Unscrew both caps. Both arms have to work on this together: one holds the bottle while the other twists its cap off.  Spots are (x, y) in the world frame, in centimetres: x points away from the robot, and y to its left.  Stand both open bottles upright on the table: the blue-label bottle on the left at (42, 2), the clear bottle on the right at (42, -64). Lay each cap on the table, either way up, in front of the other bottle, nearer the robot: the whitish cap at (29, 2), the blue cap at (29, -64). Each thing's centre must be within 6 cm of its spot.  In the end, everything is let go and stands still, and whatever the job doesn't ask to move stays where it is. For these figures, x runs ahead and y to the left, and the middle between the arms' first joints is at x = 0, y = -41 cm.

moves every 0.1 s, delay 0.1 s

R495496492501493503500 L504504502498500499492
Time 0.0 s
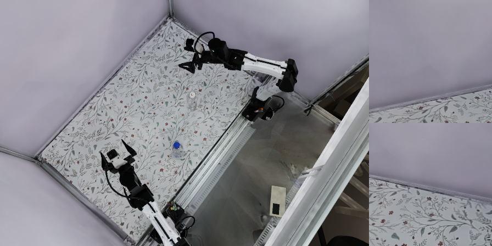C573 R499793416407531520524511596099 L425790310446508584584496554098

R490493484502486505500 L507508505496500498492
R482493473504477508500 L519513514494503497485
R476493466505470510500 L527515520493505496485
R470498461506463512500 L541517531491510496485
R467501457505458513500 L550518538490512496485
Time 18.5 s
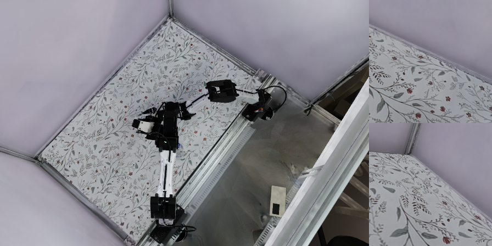C573 R443846354402505480480463591052 L448805341418538543533469589026

R500503501 L501503500
R504499503498499501490 L500507498498502498490
R508496506496497503490 L499510496498504497490
R518496517493496503490 L496519485496506496490
R527497528491494503490 L493523476494508495490
R539499548489495501490 L486532462491509495490
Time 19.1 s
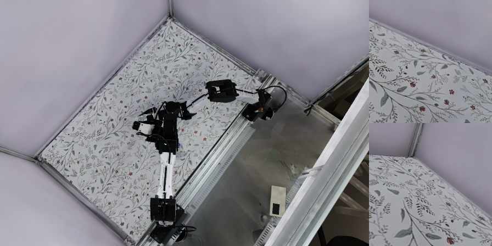C573 R446850356403506477476468592052 L448811337421542545535472589026

R544487561488495503490 L481537454489510495490
R549477566487495505490 L479545447487511495490
R551473565486494506490 L480548446486513494490
R553478563486493505490 L481550448486515494490
R554486560487493503490 L482550449486516494490
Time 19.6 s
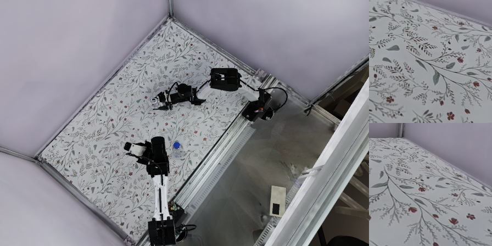C573 R462853386403508477476484596052 L438828312427554542539483590026

R553490560488494503490 L483550451486518494490
R552492560489495503490 L484550452486519494490
R546496552491496503490 L482547454488519496490
R540500544493496503490 L481545454489519497490
R530507527496496503490 L479542458492516498490
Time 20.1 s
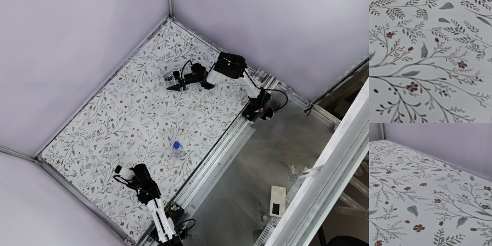C573 R479854415402505480480498598052 L428848285435566538546495589026

R523517514497496501490 L477539461493514500490
R517527501497496498490 L480537472495512500490
R513529495497497497490 L483536479497510501490
R510521493498497498490 L491534491498510500490
R508514494 L497534498499509499490
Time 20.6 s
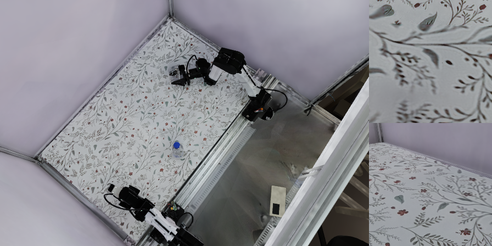C573 R483859419403504478478501597052 L421865266439573532547501588026

R508510494 L500525504500508499490
R507507495 L500518507501506499490
R507507496 L499509507501505500490
R507508496 L499506506501504500490
R507508496 L500504506501504500490
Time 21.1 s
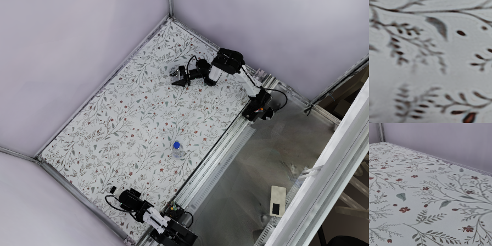C573 R483859419403503477477501597052 L421873266442574532550501587026

R507508496 L500505505501504499490
R506507497 L501505505501504499490
R503504499 L502505504501504498490
R502503500 L502504504501504498490
R501503501 L502504504500504498490
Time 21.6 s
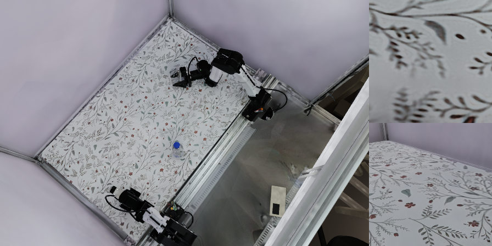C573 R485860418403503476476501597052 L421873266442574533550501586026

R501503501 L501504503500503499490
R501503501 L500502502
R500503501
R500503501
R500502501
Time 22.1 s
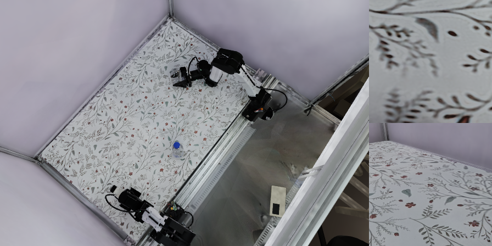C573 R485860418403503476476501597052 L421874267443574535553500585026

R500502501
R500502501
R500502501
R500502500499500498540 L502502499499499499540
R500503500499500498540 L503504498499499498540
R503501499499499498537 L507505496498500496540
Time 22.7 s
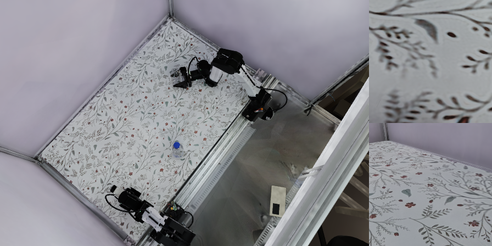C573 R485861418403504476476502597089 L421874267443574535553500585064

R505497498500498499509 L511507494497500494534
R514490500499498498505 L516501495497503494529
R521482502498498498500 L519492497497506494514
R529470501495499496500 L525477506502515499500
R532457500494500496500 L530467514505522502500
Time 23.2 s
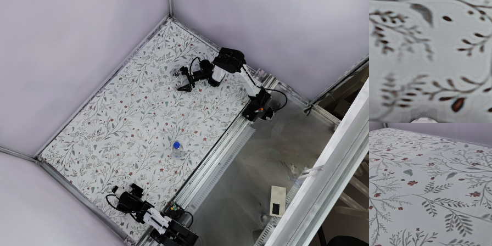C573 R491865419404511476477510597098 L425873266446576536556500583097

R531453489490500493500 L538456525511532507500
R529457481486500489500 L545451532514540510500
R523465467481500484500 L552451536518546512500
R519473457478500480500 L556452536520549513500
R515478451476502477500 L556453535521550512500
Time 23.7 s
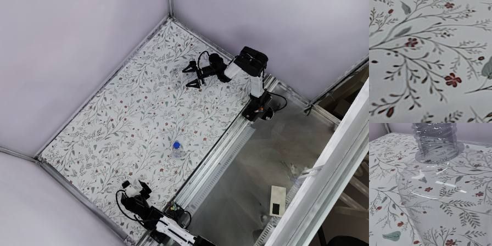C573 R503847414405519477482526595098 L439855275458557570585499552097

R513484447475503474500 L557454534522550511500
R513486449474506472500 L557454533523550508500
R513486452474509470500 L555450532524549507500
R510479453474512469500 L552447531525547505500
R506470453475514470500 L550445530526547504500
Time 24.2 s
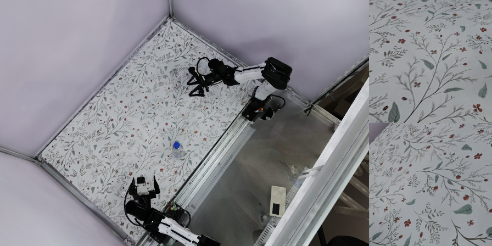C573 R507840393413539470496556583098 L456844286499535594600498502097

R506464451475517469500 L549448528524545502500
R508464448475519468500 L545450525523541501500
R510461444476521466500 L539456520519536499500
R511458441477523466500 L535462516516531497500
R509455439480524467500 L527470511511524497500
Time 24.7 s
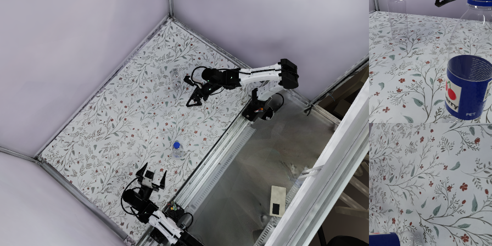C573 R507824369427559466529572563098 L472834295545514588589499455097

R508460439482525467500 L521476509508519496500
R507467441486524468500 L515483505505513497500
R507469443488524470500 L511488503502510496500
R504469448491522475500 L508491501500506497500
R502469452493519480500 L506494500499504497500
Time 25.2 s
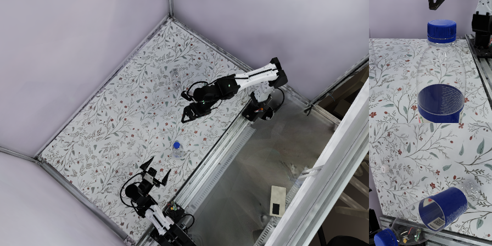C573 R505808340444576466564565540098 L476829297557506582582501443097

R502473463495516486500 L505496500498503497500
R501476470496512490500 L504496500498503497500
R503481482498509494500 L504497500498503497500
R502483488498507497500 L503497500498502497500
R504488495500504499500 L501497501499502498500
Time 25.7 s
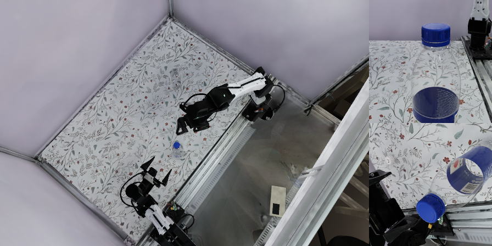C573 R503801327450581468576558528098 L478829297559506580581500441097

R505490498 L500497501
R504490499 L499497501
R503490498
R502489497500501503500
R502488497499501504500
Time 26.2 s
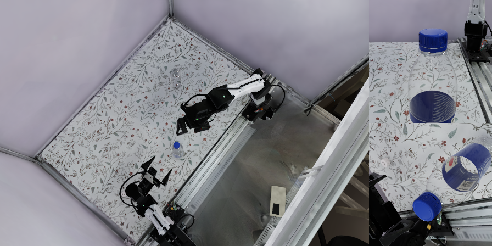C573 R503801327452582469579556526098 L478828297560505580580499440097

R501489497499500504500
R501493499
R500493500
R500493500
R500494500
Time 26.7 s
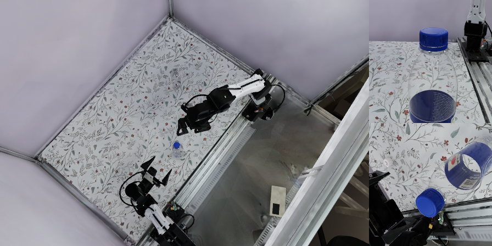C573 R504800326451582470578557526098 L478828297560506580580498440097

R500494500
R500494500
R501494500
R501495500
R501498500
hold
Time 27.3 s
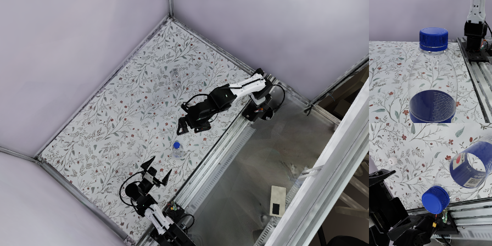C573 R504798326449580469576559526098 L478828297560506580580498440097

R500503500
R500505500
R500505500
R500504500
R500502500
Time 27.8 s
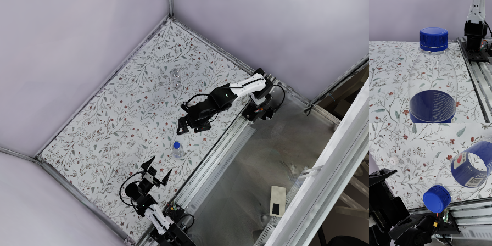C573 R504798326449580469576559526098 L478828297560506580580498440097

R500502500
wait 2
R500502500501500499492 L502500503502502502500
R500502500501500499492 L505500506505505505500
R500502500500500499485 L509508516505512504500
R500502500500500499485 L512513524505516504500
R500502500501500499485 L512514532505517505500
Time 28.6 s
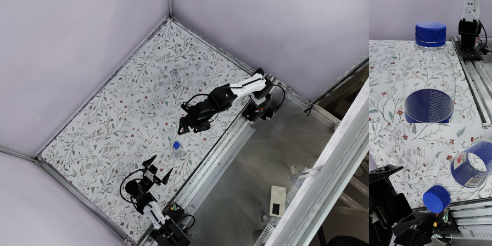C573 R504798326449580469576559526079 L480832301568506574574495433097

R500502500500500499485 L512509534508516506500
R500502500500500499485 L513504530511511508500
R500501500500500499485 L515507526510506506500
R500501499500500499490 L521514521507502504500
R500501499500500499495 L524517522506499502500
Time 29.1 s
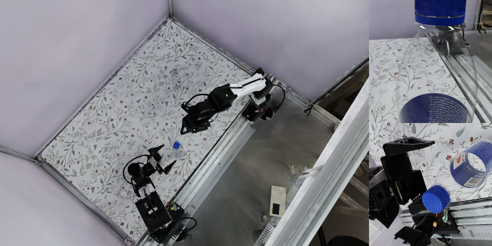C573 R504798326449580469577559526055 L487840312579506561561498421097

L526520521503498501500
L525521519501498500500
L517512515502497500500
L510506512502497500500
L502499509503496501500
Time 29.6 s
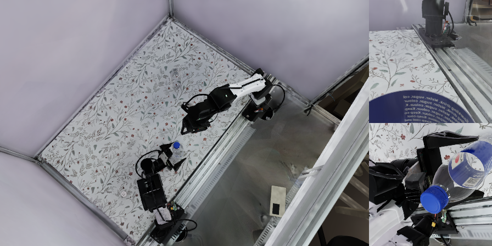C573 R504798326450580469577558526054 L498850317582507556557495418097

L497495507504496501500
L497495505503496501500
L497495504503497501500
L497496504502497501500
L497496503502497500500
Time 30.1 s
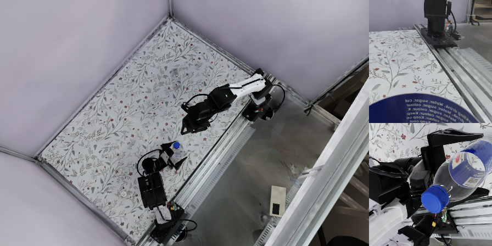C573 R504798326449580469577558526054 L498850318581507558558496419097

L498496503502498500500
L499496502
hold
hold
hold
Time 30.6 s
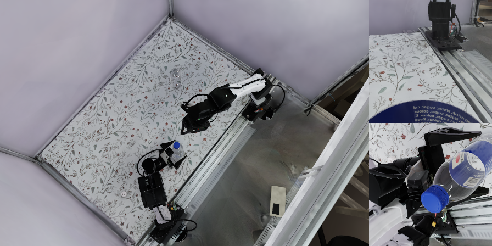C573 R504798326449580469577558526054 L497849319580506559560498420097

hold
hold
L500501499500500500492
L500501499500500500492
L500501499500500500485
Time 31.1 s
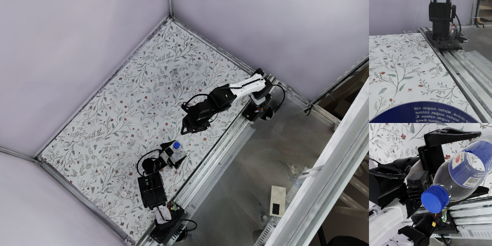C573 R504798326449580469577558526054 L497848319580506559560498420090

L500502499499500500485
L500502499499500500485
L500502499499500500485
L500502499499500500485
L500502499499500500485
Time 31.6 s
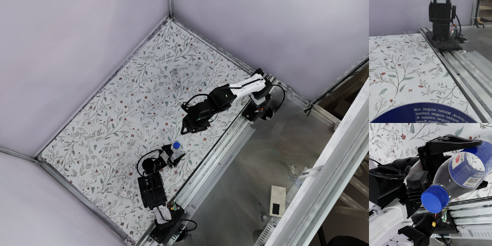C573 R504798326449580469577558526054 L497848319580506560560499420063

L500502499499500500485
L500502499499500500485
L500502499499500500485
L500502499499500500485
L500502499499500500492
